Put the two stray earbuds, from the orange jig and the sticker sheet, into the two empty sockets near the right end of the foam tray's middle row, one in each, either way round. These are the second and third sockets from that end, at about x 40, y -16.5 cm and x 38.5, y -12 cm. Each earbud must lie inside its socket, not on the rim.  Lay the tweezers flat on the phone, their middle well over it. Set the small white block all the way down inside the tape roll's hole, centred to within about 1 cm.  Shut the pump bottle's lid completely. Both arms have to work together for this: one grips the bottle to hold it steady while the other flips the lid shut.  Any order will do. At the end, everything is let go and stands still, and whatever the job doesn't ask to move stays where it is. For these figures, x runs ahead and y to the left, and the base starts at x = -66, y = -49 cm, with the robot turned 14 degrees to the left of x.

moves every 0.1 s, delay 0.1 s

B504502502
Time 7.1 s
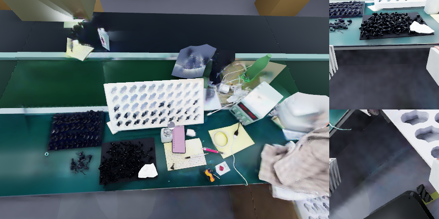C568 R655642144499582557577537448070e649647081 L451653166499536593600503500071e451640027 E500541

B509504501
B514506500
B516507500
B517507500
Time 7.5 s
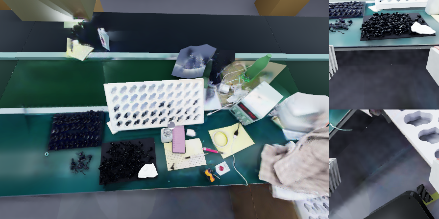C568 R654642146499582557577537448070e648647083 L450653168499536593600503500071e450640028 E500541

B517507500
B517507500
B517507500
B517508500
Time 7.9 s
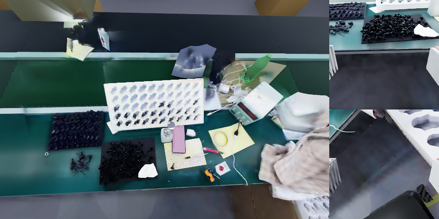C568 R653642151499582557577537448070e646647088 L448653173499536593600503500071e448640033 E500541

B517508500
B517508500
B517507500
B517507500
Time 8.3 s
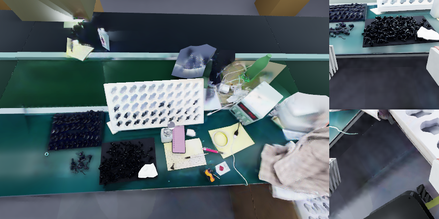C568 R651642156499582557577537448070e644647092 L446653177499536593600503500071e447640038 E500541

B517507500
B517507500
B517507500
B517507500
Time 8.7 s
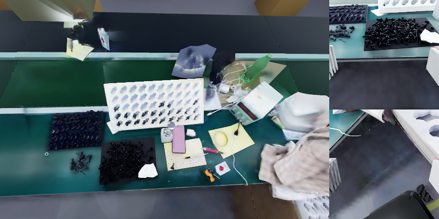C568 R649642160499582557577537448070e643647097 L445653182499536593600503500071e445640042 E500541

B517507500
B517507500
B517508500
B517508500
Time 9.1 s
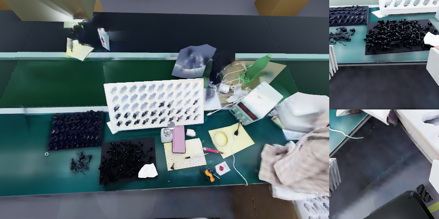C568 R647642165499582557577537448070e641647102 L443653186499536593600503500071e443640047 E500541

B516508500
B516507500
B517507500
B517507500
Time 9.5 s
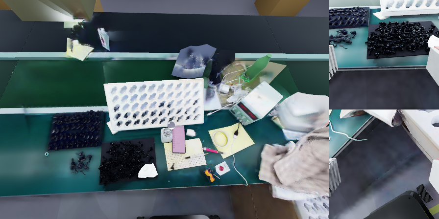C568 R645642169499582557577537448070e639647106 L441653191499536593600503500071e441640051 E500541

B517507500
B517507500
B517507501
B517507500
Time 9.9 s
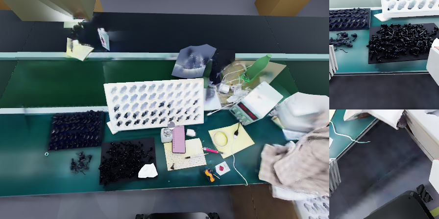C568 R643642174499582557577537448070e637647111 L439653196499536593600503500071e439640056 E500541

B517508500
B517508500
B517508500
B517507500
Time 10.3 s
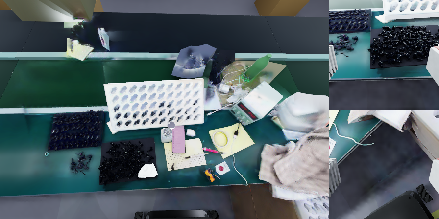C568 R642642179499582557577537448070e635647115 L437653200499536593600503500071e437640060 E500541

B517507500
B517507500
B517507500
B517507500
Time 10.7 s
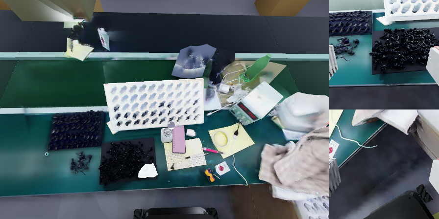C568 R640642183499582557577537448070e633647120 L435653205499536593600503500071e436640065 E500541

B517507500
B516507500
B516507500
B516508500
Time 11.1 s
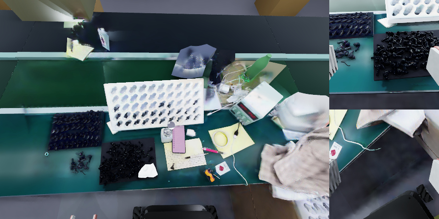C568 R638642188499582557577537448070e632647124 L434653209499536593600503500071e434640070 E500541

B517508500
B517508500
B517507500
B517507500
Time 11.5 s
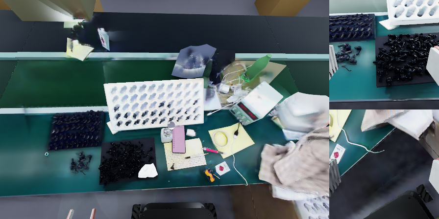C568 R636642192499582557577537448070e630647129 L432653214499536593600503500071e432640074 E500541

B517507500
B517507500
B517507500
B517507500
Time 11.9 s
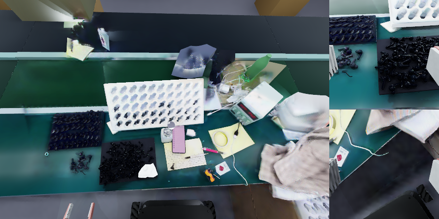C568 R634642197499582557577537448070e628647133 L430653218499536593600503500071e430640079 E500541

B517507500
B517507500
B517508500
B517508500
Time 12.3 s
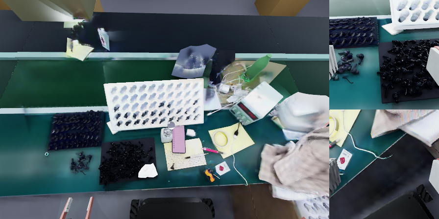C568 R633642201499582557577537448070e626647138 L428653223499536593600503500071e428640083 E500541

B517508500
B517507500
B517507500
B517507500
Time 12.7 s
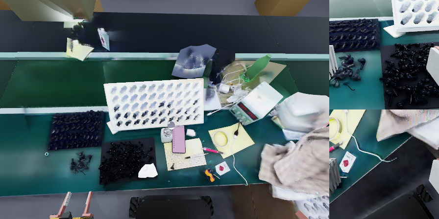C568 R631642206499582557577537448070e624647143 L426653228499536593600503500071e426640088 E500541

B517507500
B517507500
B517507500
B517507500
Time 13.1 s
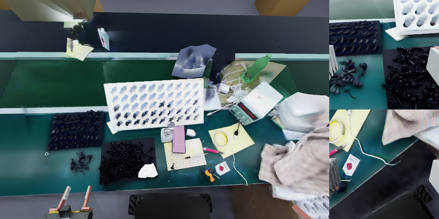C568 R629642211499582557577537448070e623647147 L424653232499536593600503500071e425640093 E500541

B517508500
B516508500
B516508500
B517507500
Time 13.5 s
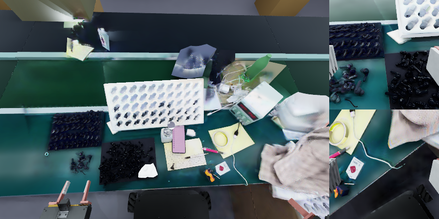C568 R627642215499582557577537448070e621647152 L423653237499536593600503500071e423640097 E500541

B517507500
B517507500
B517507500
B517507500
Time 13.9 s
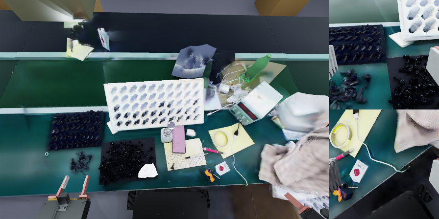C568 R625642220499582557577537448070e619647156 L421653241499536593600503500071e421640102 E500541

B517507500
B517507500
B517507500
B517507500
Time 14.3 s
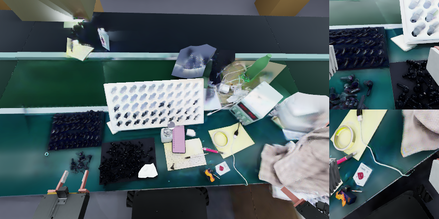C568 R623642224499582557577537448070e617647161 L419653246499536593600503500071e419640106 E500541

B517508500
B517508500
B517508500
B517507500
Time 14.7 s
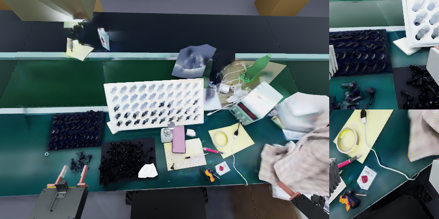C568 R621642229499582557577537448070e615647166 L417653251499536593600503500071e417640111 E500541

B517507500
B516507500
B516507500
B517507500
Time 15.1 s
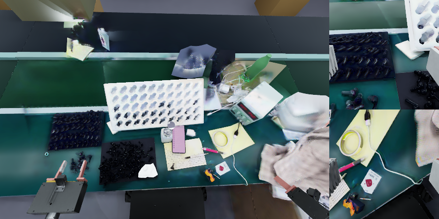C568 R620642233499582557577537448070e613647170 L415653255499536593600503500071e416640115 E500541

B517507500
B517507500
B517508500
B517508500
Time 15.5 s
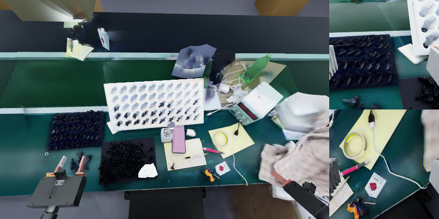C568 R618642238499582557577537448070e612647175 L414653260499536593600503500071e414640120 E500541

B517508500
B517507500
B517507500
B517507500
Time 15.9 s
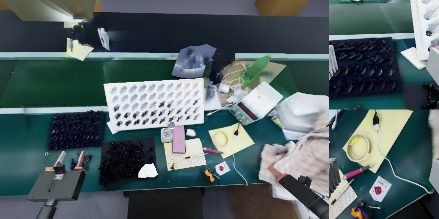C568 R616642243499582557577537448070e610647179 L412653264499536593600503500071e412640125 E500541

B517507500
B517507500
B517507500
B517507500
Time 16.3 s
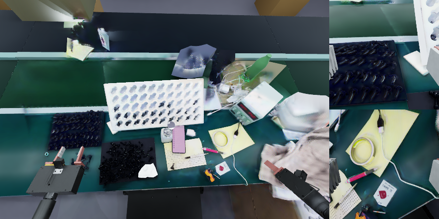C568 R614642247499582557577537448070e608647184 L410653269499536593600503500071e410640129 E500541

B517507500
B517508500
B517508500
B517508500
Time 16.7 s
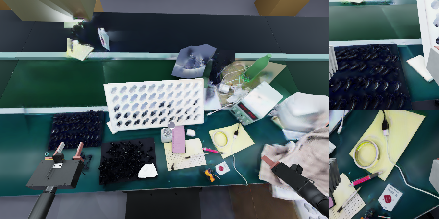C568 R612642252499582557577537448070e606647189 L408653273499536593600503500071e408640134 E500541

B517507500
B517507500
B512505500
B507503500
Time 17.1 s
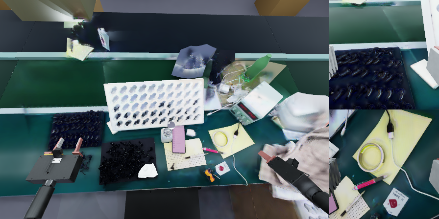C568 R610642256499582557577537448070e604647193 L406653278499536593600503500071e406640138 E500541

hold
hold
hold
E500567
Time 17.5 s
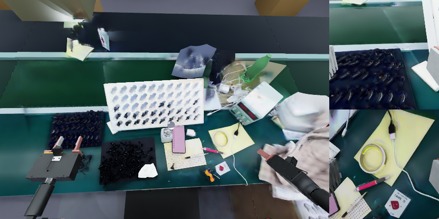C568 R610642257499582557577537448070e604647194 L406653279499536593600503500071e406640139 E500543

E500567
E500522
hold
hold
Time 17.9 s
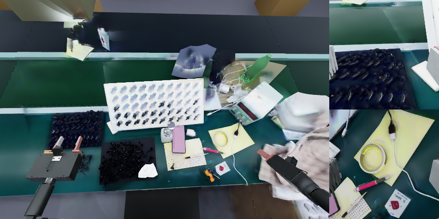C568 R610642257499582557577537448070e603647194 L406653279499536593600503500071e406640139 E500554

R496505500498500501500e497500499
R483519499492499503500e488501498
R466535496485497505500e478501495
R452546491479496506500e470500494
R444550485476494503500e465499492
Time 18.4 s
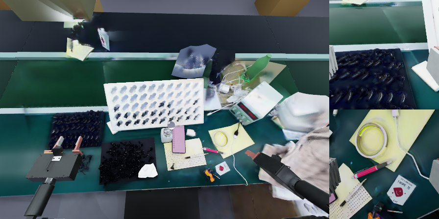C568 R600653256493590543577533445070e597647193 L406653279499536593600503500071e406640139 E500554

R441548478476493498500e464497490
R444542473478492495500e466496489
R452533473483491493500e470495490
R465522478488493492500e477496491
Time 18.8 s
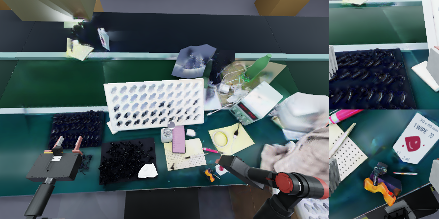C568 R576673247494599509583510446070e583646190 L406653279499536593600503500071e406640139 E500554

R480512486493496495500e486497496
R493504495498498498500e495499498
hold
hold
